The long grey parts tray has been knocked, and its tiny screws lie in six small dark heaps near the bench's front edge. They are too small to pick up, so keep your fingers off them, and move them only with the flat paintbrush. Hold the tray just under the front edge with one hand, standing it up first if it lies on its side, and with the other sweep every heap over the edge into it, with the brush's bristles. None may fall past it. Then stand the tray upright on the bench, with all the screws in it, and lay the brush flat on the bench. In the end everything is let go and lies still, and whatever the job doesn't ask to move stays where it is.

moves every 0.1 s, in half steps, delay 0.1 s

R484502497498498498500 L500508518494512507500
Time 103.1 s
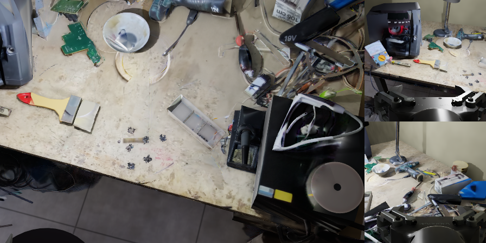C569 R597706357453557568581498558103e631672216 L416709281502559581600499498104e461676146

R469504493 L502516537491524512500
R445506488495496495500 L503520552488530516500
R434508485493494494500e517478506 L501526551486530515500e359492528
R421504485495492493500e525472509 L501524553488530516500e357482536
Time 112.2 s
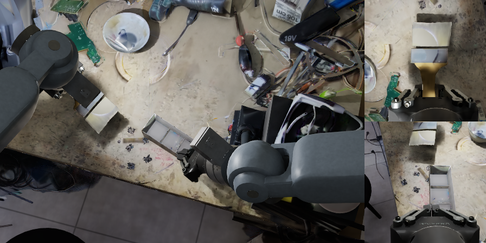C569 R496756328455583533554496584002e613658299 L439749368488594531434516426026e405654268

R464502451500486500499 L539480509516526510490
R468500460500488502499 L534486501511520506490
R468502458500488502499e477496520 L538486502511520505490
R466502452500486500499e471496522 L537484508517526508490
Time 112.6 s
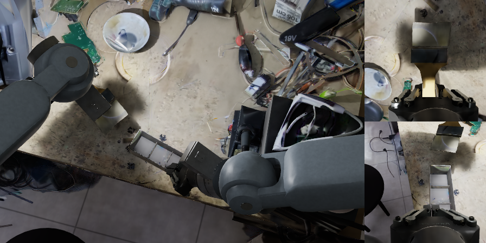C569 R491757320452583529547497588002e610659301 L444746369488590542423518438026e403653267

R469500463500490500499 L534490501511518505490
R471498465500490502499 L535492499511520506490
R465502453500486500499 L540488507516526510490
R470502459498488500499e473498519 L533494499511520506490
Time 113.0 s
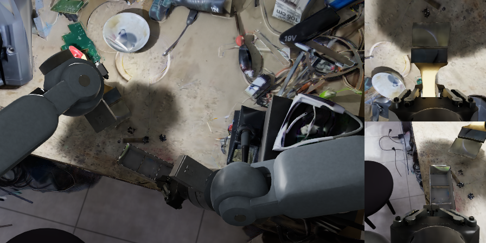C569 R484758311450583524539497592002e605659304 L452743371490585552413519454026e402653266

R470500459498488502499e471496520 L534494501511520505490e498510491
R464500457502486502499 L537490508516526510490e496510489
R471500465500488502499 L533500497509518506490
R477508473500492500499 L535500498511520505490
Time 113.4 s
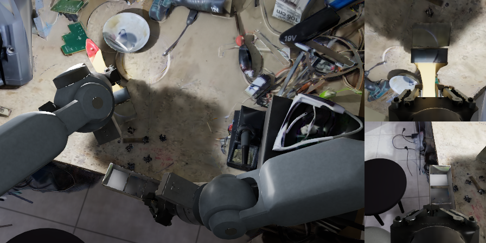C569 R478758302447583519532499595002e599660306 L458742371494580560407518468026e402653265

R475514476500492500499 L544496506517526508490
R473530476500490500499e460506514 L553500501518530510490
R480542489500494500499e462506514 L555502502518532510490
R486554509 L555502502516532510490
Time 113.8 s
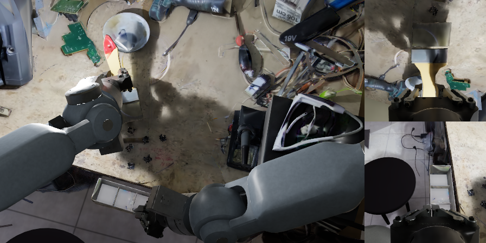C569 R473764298446583516526499596002e593663308 L468741373504569572401513493026e402654265

R490556516 L547502500514528509490
R497544516 L534500501511518506490
R497532514 L532498503511518506490
R494526511 L536496506513520507490
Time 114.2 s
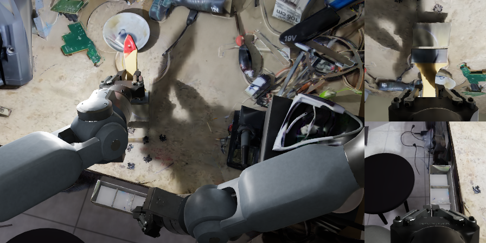C569 R472771300446583516527499596002e589665308 L475741374510564576401508507026e403654265

R496526509 L530500503511518506490
R498518508 L520500502507512504490
R500510508 L516498503505510503490
R500506508 L516498503505510503490
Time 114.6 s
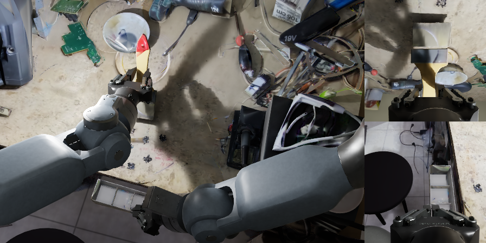C569 R472775301447583516527499596002e588666307 L479741374516560579401504517026e403654266

R498506508 L516498501506510501490e503508497
R498506508 L514500501506508501490e501510496
R498504508 L510504500503506503490
R501504506 L510502500503508503490
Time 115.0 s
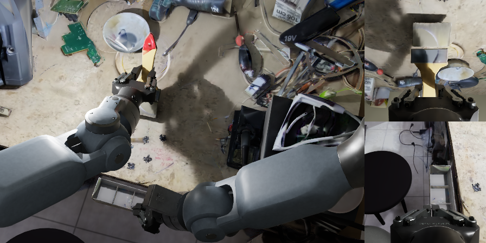C569 R472776302447583516527499596002e588666307 L482741375520557580403501523026e404655266

R500504508 L516500500503508503490
R501504506 L508500502
R499502506 L504498501
hold
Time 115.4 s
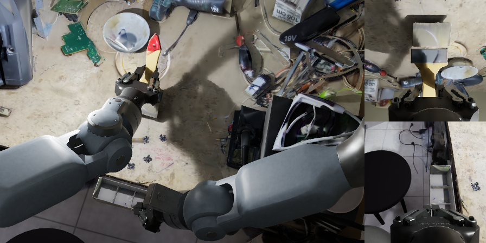C569 R472776303447583516527499596002e588666307 L483741375521556580403500526026e404655266

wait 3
L497518495
L492534490
R499500504 L493542486
L498532489
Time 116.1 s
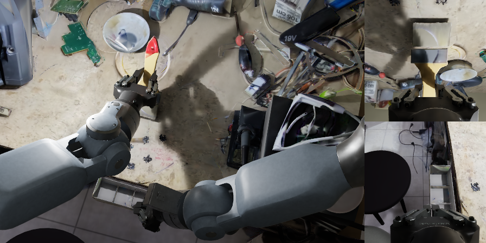C569 R472776303446583516526499596002e588666307 L482745374521556580403499526026e404656266

L501516488
R500500502 L496510479
L491512457
L486512444
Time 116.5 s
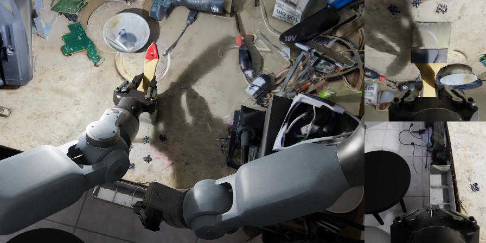C569 R472776303446583516526499596002e588666307 L480746369521555581403499526026e402657263

L487512438
L489510436
L489510436
L489510438e474506458
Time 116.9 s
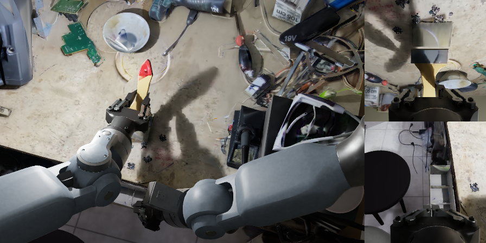C569 R472776303446583516526499596002e588666308 L478747360521555581403499526026e398656257

L489510438e475506456
L487510438
L487508438
L487508438
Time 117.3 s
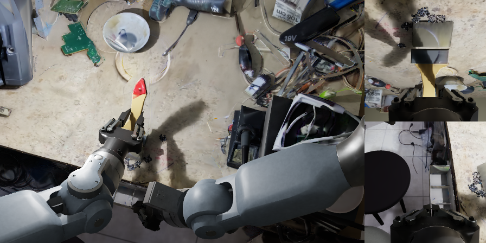C569 R472776304446583516526499596002e588666308 L475748349521555581403499526026e393656250

L489508438
L489508440
L492498453
L495490468
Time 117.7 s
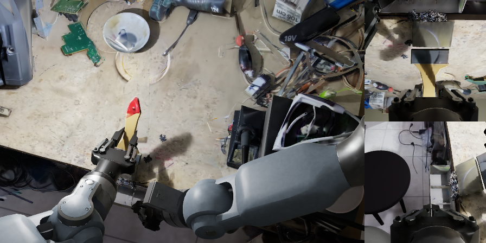C569 R472776304446583516526499596002e588666308 L472748337521556580403499526026e389654244

L503472497
L506460518
R506500499 L517466536
R511500496 L524484542e516514520
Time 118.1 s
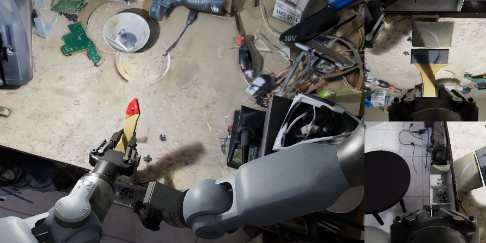C569 R472776304446583516527498596002e588666307 L474742341521556580403499526026e390654246

R520500494 L534498550e526526530
R523500491 L537500557
R516500493 L525500536
R516500493 L520500539
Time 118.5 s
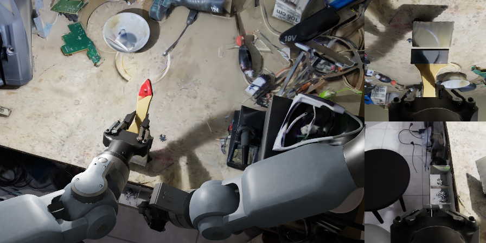C569 R475776303446583516526498596002e591665307 L481742350522556580403500526026e395657252

R518500492 L528504551
R520502492 L532496552
R519500490 L526502551
R521498490 L529508555
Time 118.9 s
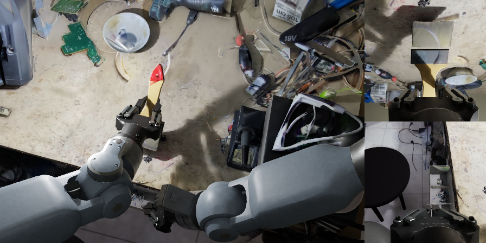C569 R478776302446583516526498596002e593664307 L486742358521556580403500526026e400659258

R521500490 L530502550
R516500491 L521504544
R512500492 L519508537
R514500493 L521506535
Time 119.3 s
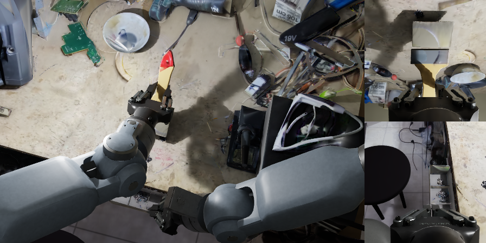C569 R481776301446583516526498596002e596664306 L492743367521556580403500526026e405661263

R512500492e517504489 L514504530e522514511
R508500493e512506490 L507504516e512512503
R506500493 L508506510
R505500495 L510508510
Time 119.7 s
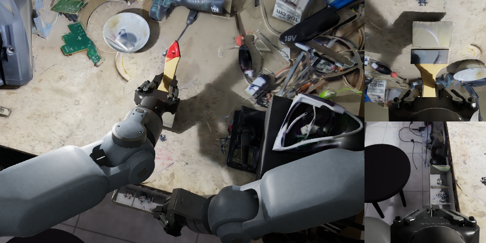C569 R483776301446583516526498596002e597664305 L493743371521556580403499526026e409663266

R507500495 L512504513
R505500495 L508504510
R505500495 L508504510
R505500495 L508504510
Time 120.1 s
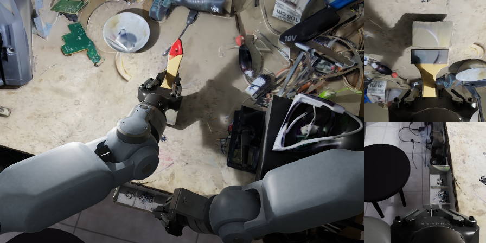C569 R484776301446583516527498596002e598664305 L495744374521556580403499526026e411663267

R506500493 L506504510
R503500495 L505502507
R503500495 L505500503
R503500497 L503500503
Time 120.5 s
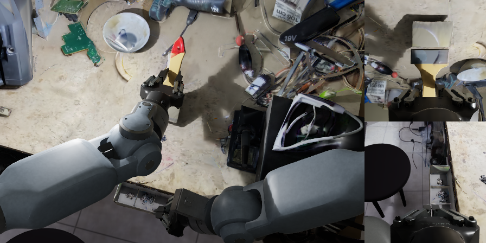C569 R484776301446583516526498596002e598663305 L496744375521556580403499526026e412664268

R503500497
R501500496
hold
hold
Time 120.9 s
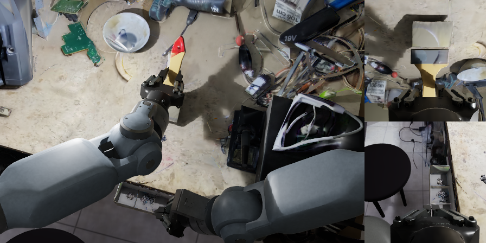C569 R484776300446583516526499596002e599663305 L496744375521556580403499526026e412664268

hold
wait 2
L500512492
L499526485
L498532483
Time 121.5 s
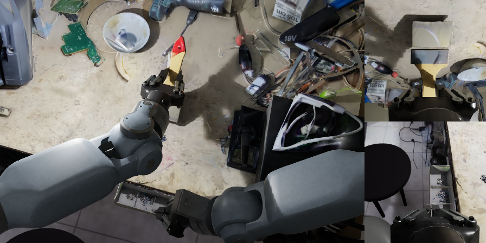C569 R484776300446583516526499596002e599663305 L496746374521556580403499526026e412664268

L497528485
L496514483
L493508474
L489508459
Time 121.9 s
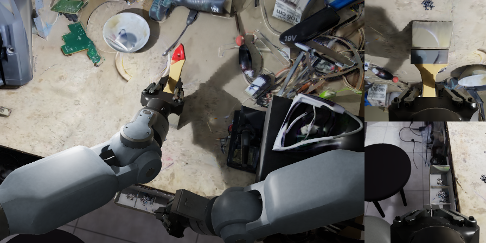C569 R484776300446583516526499596002e599663305 L495748371521556580403499526026e411665265

L486510450
L487508446
L488508444
L488508444
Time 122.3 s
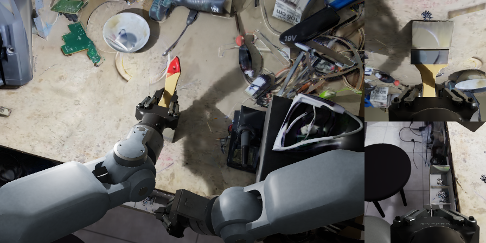C569 R484776300446583516526499596002e599663305 L492749361521556580403499526026e407665261

L488508444
L487506446
L487506446e478506462
L487506446e478508460
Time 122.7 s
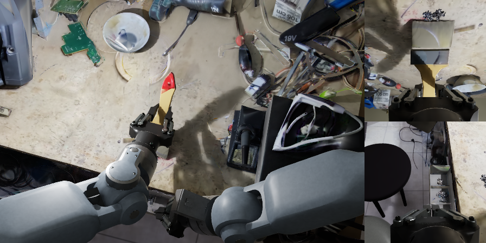C569 R484776300446583516526499596002e599663305 L490749352521555580403499526026e402665255

L488508444
L487506446
L488506444
L487506446
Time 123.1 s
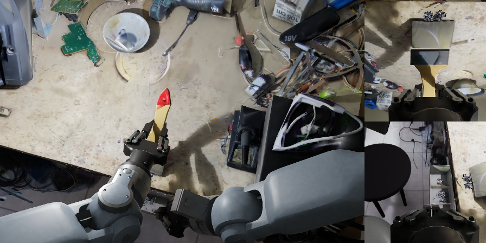C569 R484776300446583516526499596002e599663305 L488750343521556580403499526026e399665250

L487506446
L491498457
L493490468
L501472496
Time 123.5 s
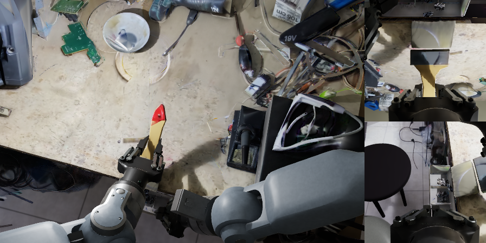C569 R484776300446583516526499596002e599663305 L486749335521556580403500526026e396664246

L505460515
L499458541
L495470550
L492482554e504498509
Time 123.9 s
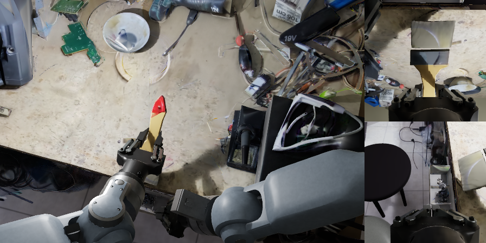C569 R484776300446583516526499596002e599663305 L486743341521556580403500526026e395662247

L491488549e505502507
L489494541
L493496531
L496496520
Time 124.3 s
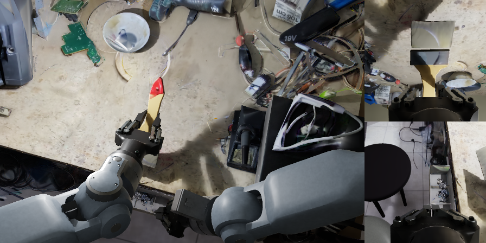C569 R484776300446583516526499596002e599663305 L485741350521556580403500526026e396662249

L497500514
L497502514
L496500518
L497500516
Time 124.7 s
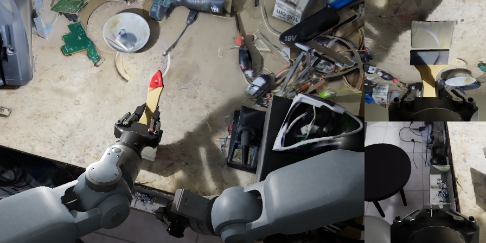C569 R484776300446583516526499596002e599663305 L484740353521556580403500526026e397661251

L497502512
L497502512
L497500512
L495500511
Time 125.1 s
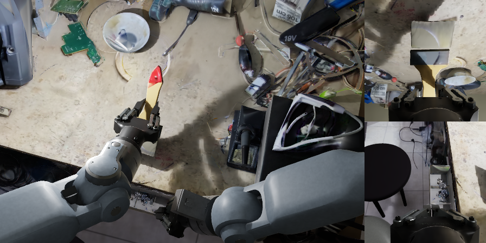C569 R484776300446583516526499596002e599663305 L484741355521556580403500526026e397661252

L497500505
hold
hold
hold
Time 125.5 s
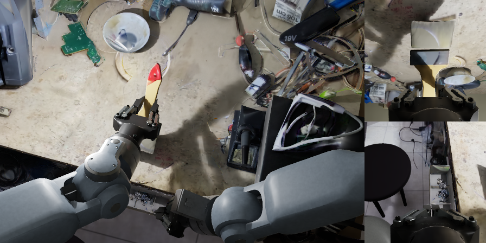C569 R484776300446583516526499596002e599663305 L484741356521556580403499526026e397661253

R500480492 L481512504489494502490
R500458484 L463524510477486501490
R496436483 L449522519473480502490
R494426490 L447524519472480504490
R495428503 L445526519472482506490
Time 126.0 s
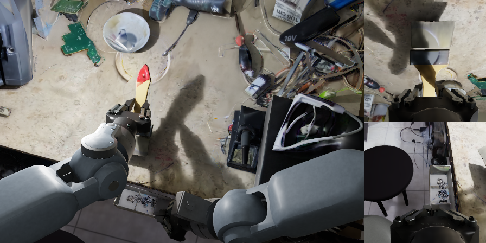C569 R485767297447583516527498596002e602660305 L475746357512571569401502514026e399660256

R497434512 L442528520471480504490
R507458534 L440526522471480504490
R514478550 L440526520470480506490
R523494564 L440528520472480506490
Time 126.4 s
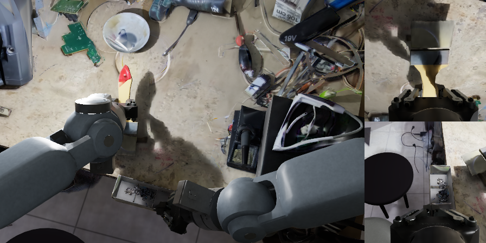C569 R487758302446583515526499597002e606654306 L465752360502585552400501501026e402659261

R525500575 L440528520472480506490e531502535
R524502577 L439532517472480506490
R521504570 L445528519474480505490
R515502552 L456522513483486502490
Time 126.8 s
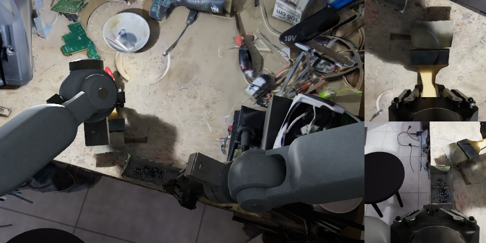C569 R491758314446583515526499597002e609649306 L456758362494594533401498488026e408658268

R512506539 L469524510491490502490e517484526
R508510530 L481530504493494503490e515484524
R509512526 L487526505493498503490
R504508517 L489516504
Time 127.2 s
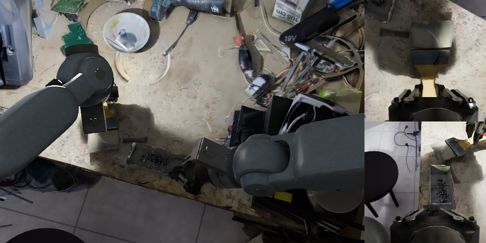C569 R493760320446583516526499596002e610648307 L452763364492596528401496484026e412657273

R502510511 L490514500
R499512506 L496516499
R500514502 L498518498e504488511
R500512500 L498516498e503484513
